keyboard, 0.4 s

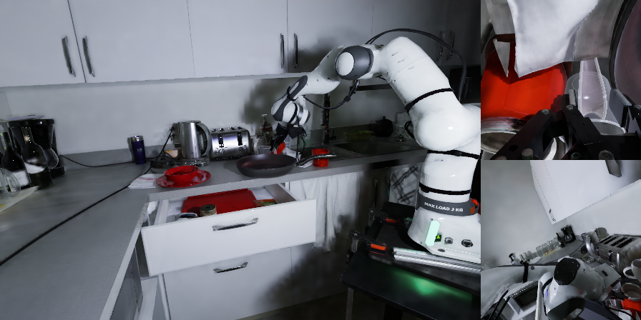R 173 287 1342, -35 87 35, -65 4 -76, 40. Camera 368, -2 25 97, 100 7 0

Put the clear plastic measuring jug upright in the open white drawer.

> x4
